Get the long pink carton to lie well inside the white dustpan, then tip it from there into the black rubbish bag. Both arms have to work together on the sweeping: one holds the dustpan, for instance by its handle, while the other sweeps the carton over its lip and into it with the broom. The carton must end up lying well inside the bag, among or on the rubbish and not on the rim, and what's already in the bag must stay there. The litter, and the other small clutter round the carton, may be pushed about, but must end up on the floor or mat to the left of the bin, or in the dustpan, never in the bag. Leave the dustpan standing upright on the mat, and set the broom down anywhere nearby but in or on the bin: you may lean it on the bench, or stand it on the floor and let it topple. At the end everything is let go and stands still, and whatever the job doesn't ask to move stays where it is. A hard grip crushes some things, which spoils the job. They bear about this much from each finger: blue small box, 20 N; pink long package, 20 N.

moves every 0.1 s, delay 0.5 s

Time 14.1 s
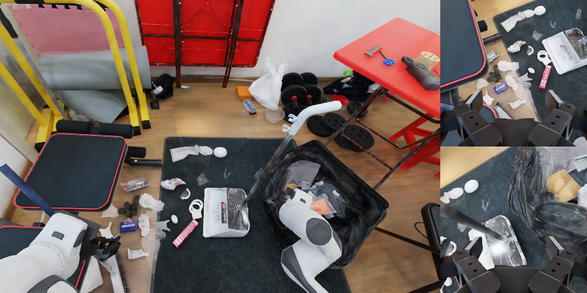C553 R583706335501582557591523465085e633641193 L437659292510583555595508470085e510641174

R488497509508483494500 L458498503506484492500
R486496510508482494500 L455498503507483492500
R488498509507484494500 L460498503506485492500
R488498508507485495500 L462498502505486493500
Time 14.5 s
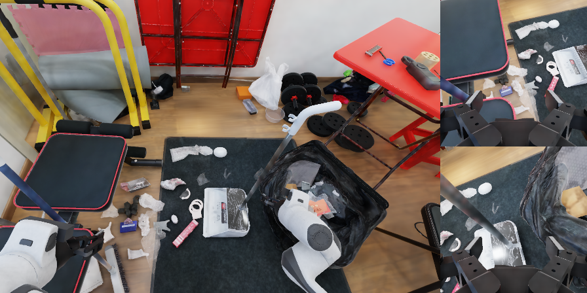C553 R580702337496577564596521481085e633640194 L426656292507579562599504485085e509639177

R489499507506487495500 L465498503505487493500
R490500506506488496500 L468498503505488494500
R491501505505489496500 L472499503504489494500
R493501505504490497500e508496512 L476499503503491495500
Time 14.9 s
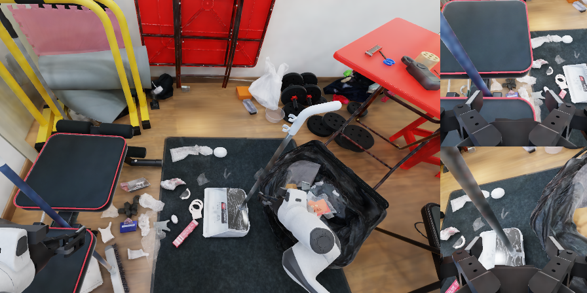C553 R576699340489571570599517498085e634640196 L414655292501574568600498500085e507638180

R495503503502493497500e508497510 L483499503502493496500
R495502503502492497500 L489499503501496497500
R493500504503492497500 L493499503501497497500
R492498506504491497500 L494499502501498497500
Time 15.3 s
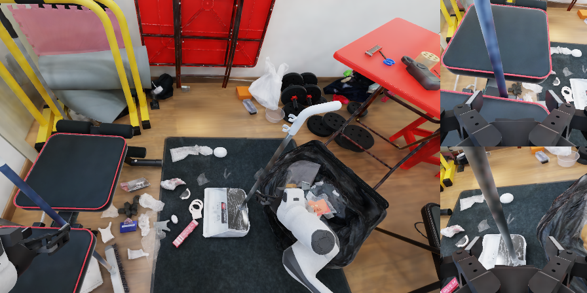C553 R573697342484567573599513510085e635639198 L405655292497570571599493512085e505636183

R491498507504490497500 L495500502501498498500
R491498508504490496500 L495500502
R492499507504491497500 L496501502
R494500506503494497500 L497500501
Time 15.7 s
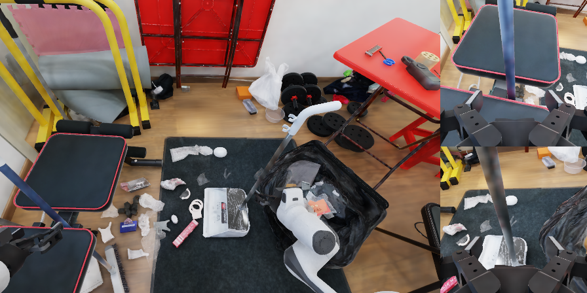C553 R572697343481565574598510517085e636638200 L401655292494569572598491517085e504635184

R496501504502496498500 L498500501
R498502503501497498500
R498501503
R499501503
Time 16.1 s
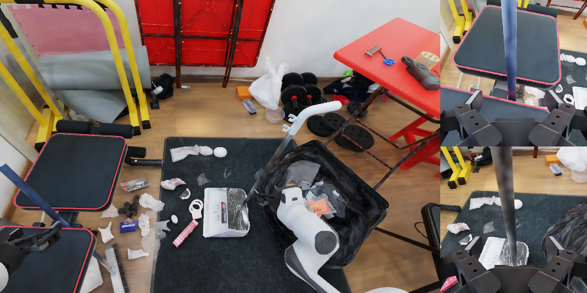C553 R570695344476562575597507525085e637637202 L400655293494569572598489518085e504635185

R499501503
R499501502
R499501501
hold
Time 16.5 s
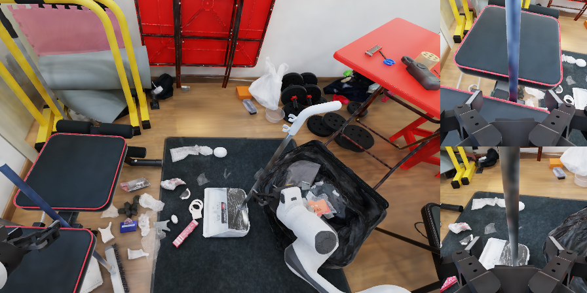C553 R569695345475561575596506527085e637637203 L399655293494569572598489519085e503635186

hold
hold
hold
hold
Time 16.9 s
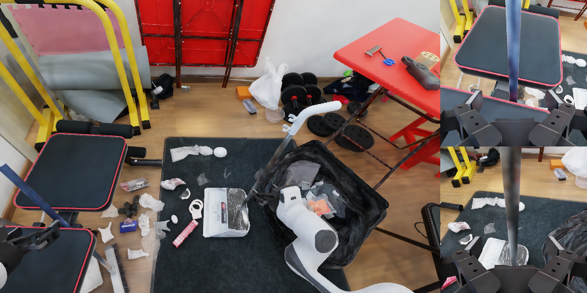C553 R569695346475561575596504529085e637637204 L399655293494569572598489519085e503635186

R497508509 L499510511
R494517518500500499500 L498520522
R491525527 L497530532
R494523525 L499527529
R494519522499503499500 L500523524
R494514518 L500517518
R496507512 L501511511500502503500
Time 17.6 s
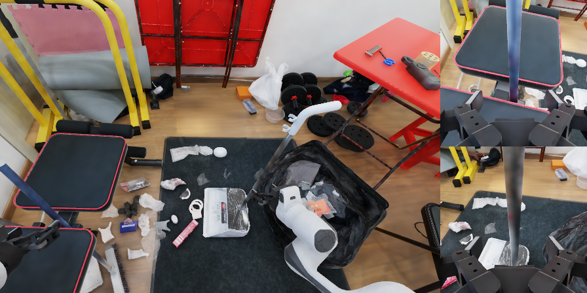C553 R568696346474561575595504530085e636636206 L399655294494568573598489519085e503635186

R498503508 L502507507500502503500
R500501505500503501460 L503505504500502503460
R501500503501503501460 L504504503500503502460
R501500502500503502460 L504504503500503502460
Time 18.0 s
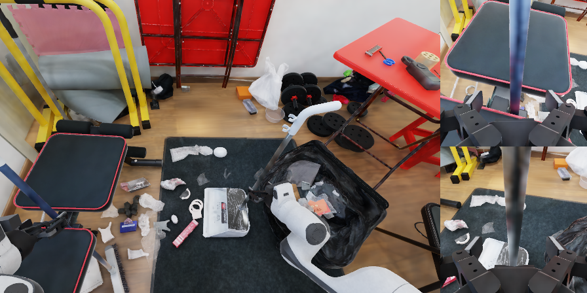C553 R566702352474562574595502531085e629633213 L398662301494569572597487520085e500633189

R501500501500503502460 L504504503500503502460
R501501501500502501460 L504504503500502502460
R500501501500501501460 L503502502500501501460
R500500501500500500460 L502501501500501501460
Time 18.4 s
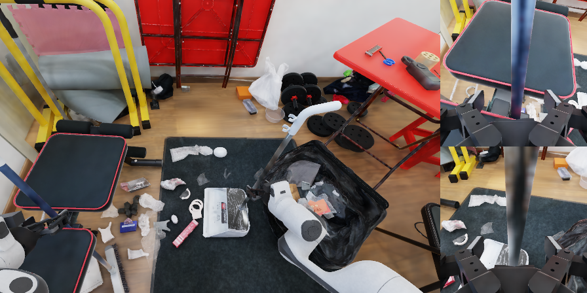C553 R565703354475562574595501531077e626632216 L397663303493569572597488521076e500633191

R500500500500500500463 L501500500500500500467
R500500500500500500472 L501499499501500500477
R500500500500500500480 L499499498500500500484
R500500500500500500482 L499499498500500500484
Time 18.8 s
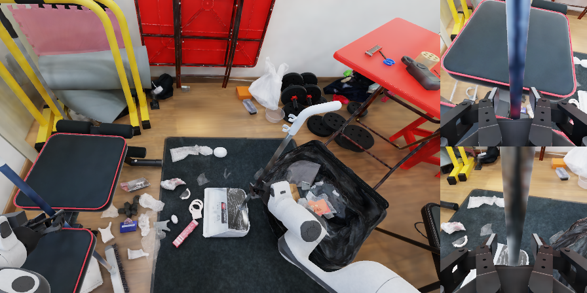C553 R566703354476562575596502529042e625632216 L398664303494569572598489519038e500633191

R500500500500500500482 L499499498500500500484
R500500500500500500482 L499499498
L499499498
L499499498
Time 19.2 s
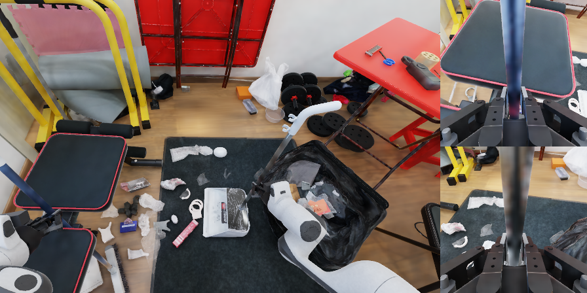C553 R566704354476561575596502529018e625632216 L398664304494569572598489518017e500633191

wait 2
R497493500500500499490 L503489510
R495486500500500498490 L506478520
R493483500 L507474524
R491478495500500497490 L519470525
R491476490 L529470522
R492473485500501497490 L537472519499498498490
R494475474 L543473513499497498490
R496478465 L546475507498497498490
R497481457501502499490 L548478502498497498490
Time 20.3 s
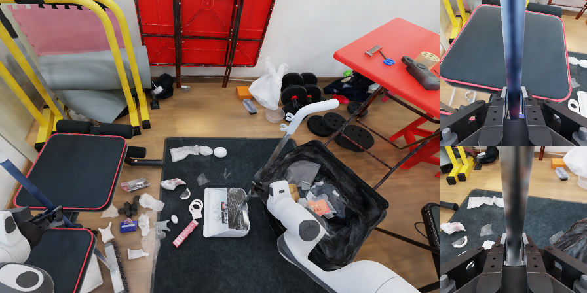C553 R564703355477562575596501529018e625632215 L400661306494568573598491517017e500633191

R499486461 L538485499498497498490
R501489457 L539488499498498498490
R501490455500503501490 L540489501498499498490
R501490452500503501490 L545488503498499498490
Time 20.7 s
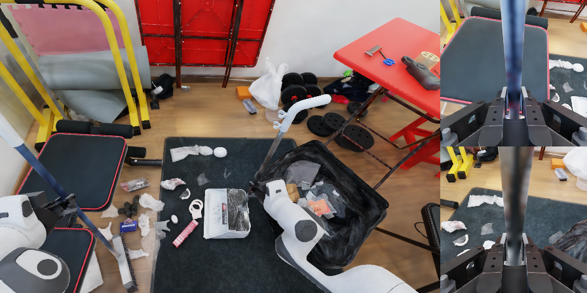C553 R561699352479563575596498529018e627633213 L410653313495568574598491516017e502634190

R501490459500503501490 L537490503498499498490
R501490457500503501490 L536491509499502498490
R502491455500503501490 L535492516500506498490
R501491451500503501490 L538491523501509497490
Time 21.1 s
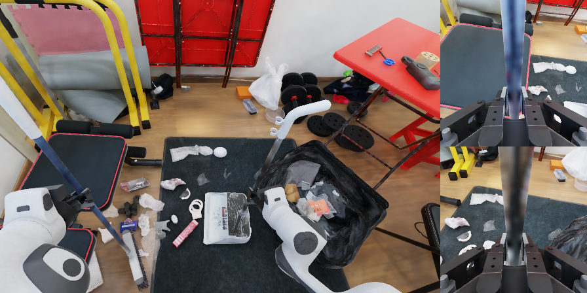C553 R559697343481563575596495528018e630635204 L422648314495567574598491515017e507635185

R501492460 L531493520501507497490
R503495466 L532491525502510497490
R504500473e524518483 L531490529503513498490
R505503477e521515487 L530489530504514498490
